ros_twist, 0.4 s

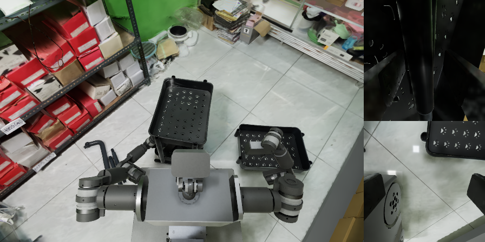R 298 -400 328, 1 2 -100, 4 -100 -2, 86. L 485 39 67, 30 -74 -60, 24 -55 80, 40. Camera -131 18 1430, 52 1 -86, 2 -100 0

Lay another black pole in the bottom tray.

right_twist: {linear: {x: 0.000, y: 0.000, z: 0.000}, angular: {x: 0.00, y: 0.00, z: 0.00}}
right_gripper: {position: 0.086}
left_twist: {linear: {x: -0.001, y: 0.000, z: -0.001}, angular: {x: 0.00, y: 0.01, z: 0.00}}
left_gripper: {position: 0.039}
